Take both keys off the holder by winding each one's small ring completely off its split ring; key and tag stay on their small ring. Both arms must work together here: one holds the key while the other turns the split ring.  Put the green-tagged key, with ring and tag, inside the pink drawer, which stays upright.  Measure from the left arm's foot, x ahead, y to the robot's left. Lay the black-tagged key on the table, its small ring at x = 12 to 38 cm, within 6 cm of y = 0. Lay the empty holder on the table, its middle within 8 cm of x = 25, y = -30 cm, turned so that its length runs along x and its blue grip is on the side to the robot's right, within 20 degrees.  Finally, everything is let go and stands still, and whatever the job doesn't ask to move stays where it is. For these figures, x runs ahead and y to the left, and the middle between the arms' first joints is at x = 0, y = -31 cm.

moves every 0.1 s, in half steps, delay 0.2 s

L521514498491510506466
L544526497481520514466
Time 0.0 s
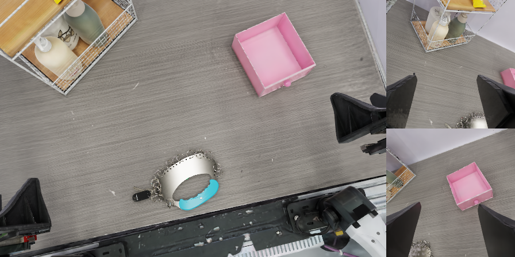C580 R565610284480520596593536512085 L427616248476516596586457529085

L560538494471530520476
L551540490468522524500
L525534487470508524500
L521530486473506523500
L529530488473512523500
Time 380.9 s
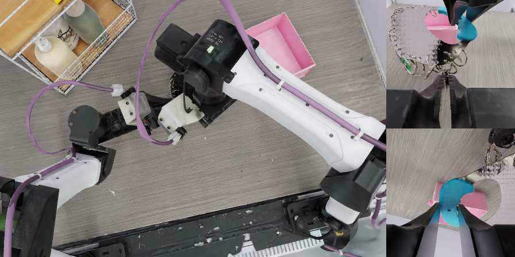C580 R515653296504600499433503575028 L493659294593501537537498407005

hold
hold
hold
L500498500500500500514
L500498500500500500510
L500498500500500500509
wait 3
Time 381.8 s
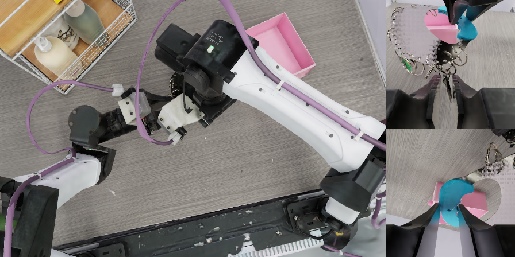C580 R515653296504600499433503575028 L493659294593501537537498407015

L502496500
L502494500
L506492501
L507488504
L507488504
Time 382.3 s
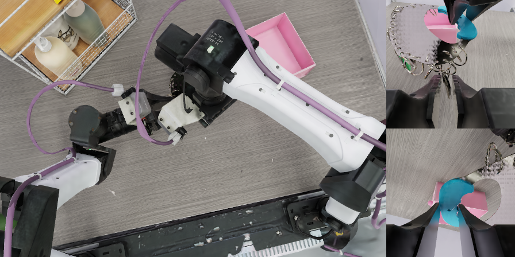C580 R515653296504600499433503575028 L493659293593501537537498407015

L505488505
L501492504
L499494504
L500492502
L500492502
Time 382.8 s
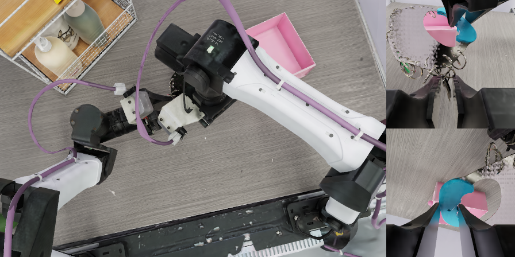C580 R515653296504600499433503575028 L494659293593501537537497407015

L500494502
L500494502
hold
hold
hold
hold
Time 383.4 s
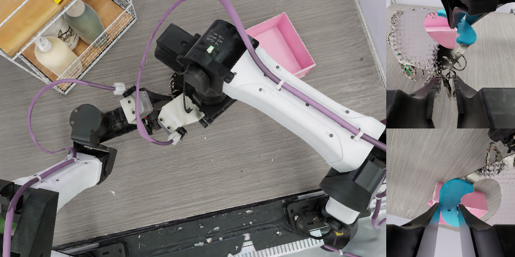C580 R515653296504600499433503575028 L494658294593501537537498407015

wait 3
L500500500500500500485
L500500502500500500485
L500500500500500500492
L500500500500500500494
L500502500500500500494
L500502500500500500494
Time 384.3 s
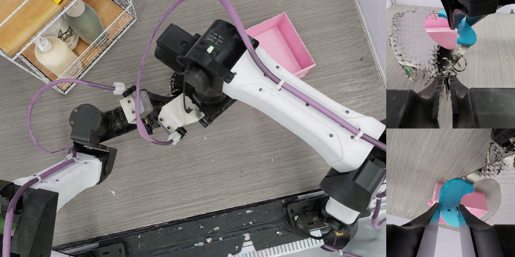C580 R515653296504600499433503575028 L494658294593501537537498407007

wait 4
R497500493497502505490 L495496493493498503494
R497500487493504513490 L493490486487496503494
R492500480492506521490 L488484479481496504494
R487494475490508527490 L485478472478494506494
R482492468489510530490 L482478468474494507494
R485492462485510532490 L481486465468492508494
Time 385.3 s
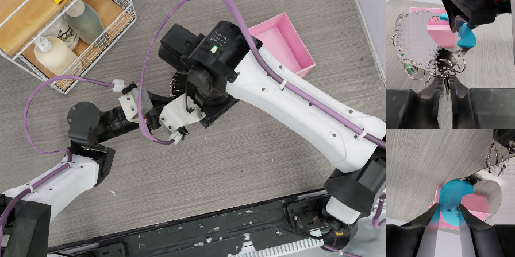C580 R515654295499600497435502576028 L494656293593504538538494408007

R482494457484512536490 L477494464461490508494
R478494457484512537490 L476494466461490510494
R469490455483512541490 L474496466455488511494
R460482459486514548490 L474496466451488510494
R453480459485514550490 L474490466449488510494
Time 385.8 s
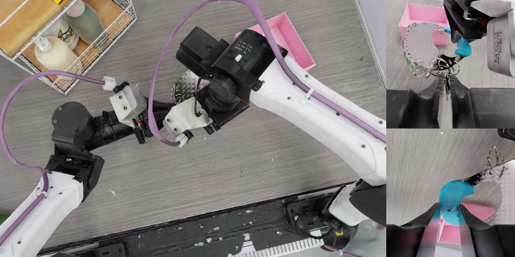C580 R516655289485598490441499581028 L491647287591512540542484411007

R451480459485514550490 L475488464449488510494
R449478461485516552490 L475486462445488511494
R447480460483516554490 L475484462443488510494
R445478460483518554490 L476482460443488510494
R443476461483518554490 L474478458443488508494
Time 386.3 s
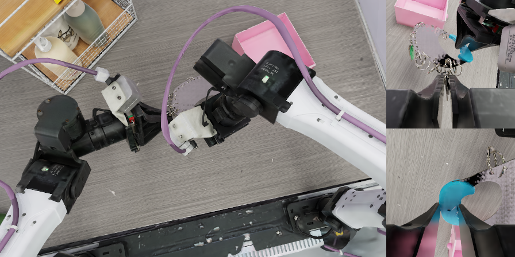C580 R512655280461591484449493586028 L488641282587527541549468419007

R442476463483518554490 L477476456443488508494
R441476461483518552490 L477472456443488508494
R442476463481518549490 L478470457443488506494
R444480464480520547490 L480470457443486506494
R449484463479520543490 L482474457441486506494
